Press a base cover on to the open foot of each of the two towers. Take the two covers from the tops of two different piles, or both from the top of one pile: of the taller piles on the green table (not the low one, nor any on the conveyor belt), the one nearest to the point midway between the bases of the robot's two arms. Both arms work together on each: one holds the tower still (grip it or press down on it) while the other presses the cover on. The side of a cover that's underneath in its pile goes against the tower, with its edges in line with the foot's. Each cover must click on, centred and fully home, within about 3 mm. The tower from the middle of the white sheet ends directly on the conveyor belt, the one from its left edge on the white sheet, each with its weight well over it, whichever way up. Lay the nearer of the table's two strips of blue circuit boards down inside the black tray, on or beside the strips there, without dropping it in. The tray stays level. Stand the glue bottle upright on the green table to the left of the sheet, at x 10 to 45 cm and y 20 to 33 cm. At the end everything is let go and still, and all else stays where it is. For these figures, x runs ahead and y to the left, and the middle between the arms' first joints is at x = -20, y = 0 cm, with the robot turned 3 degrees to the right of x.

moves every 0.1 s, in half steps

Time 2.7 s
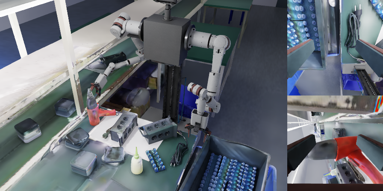C534 R403752609458537417517593533079e506725731 L574750501501600501412500547079e607729552

R508504498503498501500 L488504499500496500500
R518510495506494503500 L481512503499492498500
R520508494507494505500e477500533 L480512504499492498500
R519510497507494505500e471500540 L480512504499490498500
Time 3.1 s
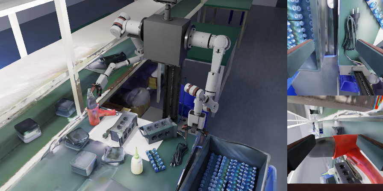C534 R405753607460539417514592536079e504725733 L570751501502600501409501542079e605729553

R520510496507492505500 L480514504499490498500
R520510496506492503500 L478514505500492500500
R520510496506494503500 L478512505500492500500
R519510497506494503500e484500517 L481512503499492498500
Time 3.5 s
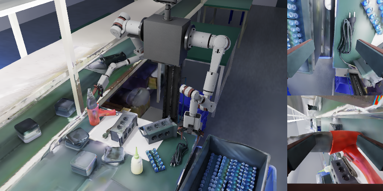C534 R409755607462541417510591540079e503725735 L565753501501600500407501536079e601729555

R518508495506494503500e477502521 L481512503501492497500
R517508493507494505500 L480512504501492497500
R517506493507494505500 L480512504499490498500
R516506496507494505500 L480514504499490498500
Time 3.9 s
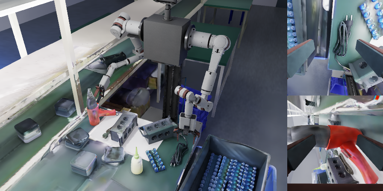C534 R412756605464544417505589545079e501726737 L560755501503600500404503529079e597729556

R516506496506494503500e487504509 L478514505500492500500
R517508493506494503500e482504509 L478514505500492500500
R517508493507492505500 L480514504499490498500
R515506494506494503500 L481512503499492498500
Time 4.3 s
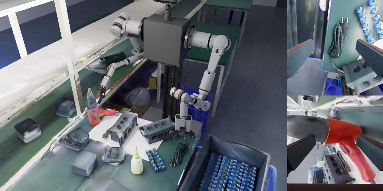C534 R416757604467547418500587549079e499727738 L553758501503600499402503522079e593729558

R513504495506494503500 L481512503499492498500
R514504493507494505500 L480512504499490498500
R512504493507494505500 L480512504500492500500
R514504493506494503500e486506503 L480514504500492500500
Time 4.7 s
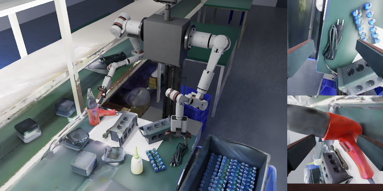C534 R419758602469550419495585553079e499728736 L548760501503600498401503515079e589728559

R514504493507494505500e484506504 L480514504499490498500
R512504493507494505500 L480514504501492497500e498498496
R512504493505494504500 L479514502501492497500e502496492
R512504493505494504500 L482512500499492498500
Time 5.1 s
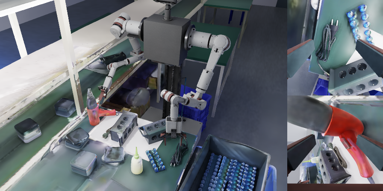C534 R421758600471552419491582556079e497729735 L542762502504600498400504508079e587727559

R512504493507494505500 L483514502500492500500
R510502493507494505500 L483516502500490500500
R509502491506494503500 L480514501500490500500
R509502491507496505500 L480514501500492500500e503498494
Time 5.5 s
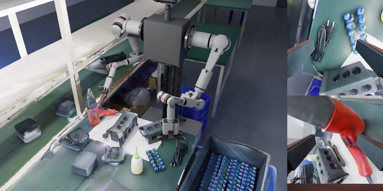C534 R423759598473554421486579559079e496731733 L538765501504600498400504502079e584727560

R511502492507496505500e485508497 L481516503500492500500e509498491
R511502492506494503500e478510501 L484516499499492498500
R510502493506492506500 L482516500500490500500
R508502494506494506500 L485514501500492500500
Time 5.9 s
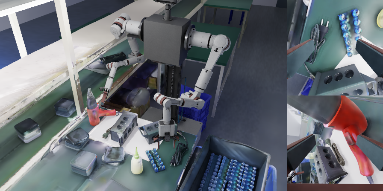C534 R425759596474557422481576562079e493733731 L532767501503600497400503495079e584726559

R509504491507494505500 L483514502500492500500e505498493
R508502489507494505500 L482516500500490500500e508496489
R508500489507494505500 L484514499500490500500
R508500489507494505500 L482516500500488500500
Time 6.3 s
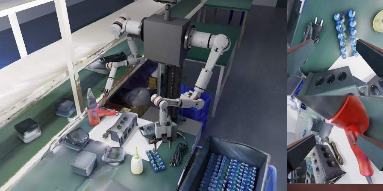C534 R427759593476560424475572565079e492735726 L527770501503600497401502487079e583725557

R510500488506494508500e481512490 L480516501500488500500
R510502488508494507500e477512492 L480516504501490502500e502496492
R507502492507494505500 L486514503501492502500e510496485
R506498490506494506500 L488512499500490500500
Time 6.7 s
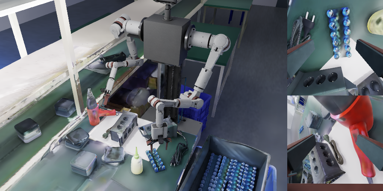C534 R429759590477563426468567567079e489738722 L522773501501600498402501478079e581723556

R507502487508492507500 L483514502503486501500
R508500485511492508500 L481516503503486501500
R508498485511492508500 L480514504503486501500e499492489
R507498483508492507500e474514473 L480514506503488501500e503492485
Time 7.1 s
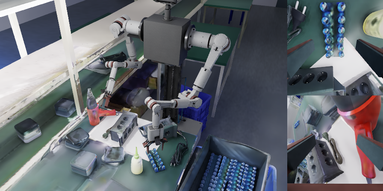C534 R431758587478567429461560569079e486740715 L516775502500600500405500468079e579721556

R506500481510490510500e466518466 L492508502
R506498477514488513500 L503504501
R507498474515488510500 L505504502
R504498482508492507500 L505504502e518500486
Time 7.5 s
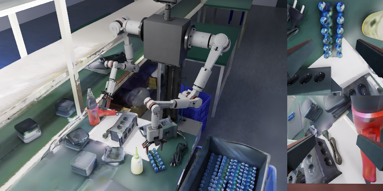C534 R432758582478571433451551571079e479744705 L515776502500600500406500467079e579721555

R503498480509492509500 L504504503e520498483
R504500478516488512500e461512448 L506502499
R504496473516488512500e457512444 L504502503
R500498482509492509500
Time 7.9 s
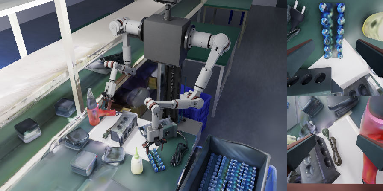C534 R433758578478576439443541571079e474746696 L515776501500600500406500467079e581720553

R500498482508492507500
R498502479515490510500 Le517494482
R499498473516488512500 Le519494481
R500498482509492509500
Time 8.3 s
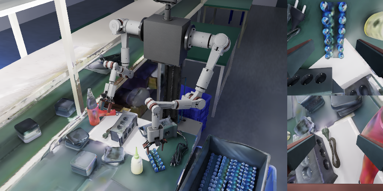C534 R433758573477580444434529569079e468746685 L516776502501600500406501467079e583720551

R496498484509494509500e467500468
R496502480515490510500e460498454
R494500472516488512500
R496500484509492509500
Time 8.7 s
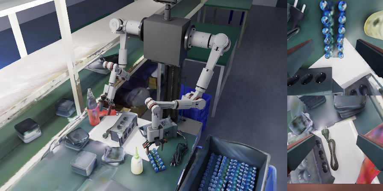C534 R433758568475583450428518567079e462745675 L516776502500600500406500467079e583720551

R494500485509492509500 Le513494486
R494504480515490510500 Le513494486
R493500474516490512500
R494502485511494508500
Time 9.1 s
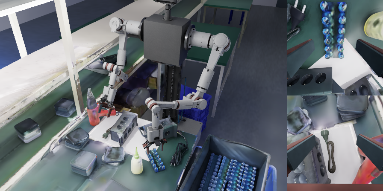C534 R432758564473586457422507562079e458743667 L516776502500600500406500467079e584720549

R494502485509492509500e472492472
R490504481515490510500e463488461
R485502476517490511500
R493502486509494509500
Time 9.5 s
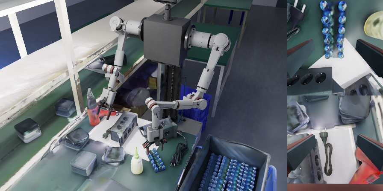C534 R431759559470588463418496557079e453740658 L516776502500600500406500467079e585719549

R491502487509492509500 Le510496488
R488506482516490509500 Le510496488
R485504476516490512500
R491502487509494509500
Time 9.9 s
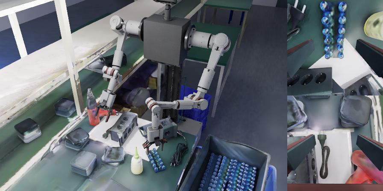C534 R429759555466589469415485550079e450737651 L516776502500600500406500467079e585719548

R490504490511494508500
R486508482516490509500
R484506479517488511500
R489504488509494509500e477486478
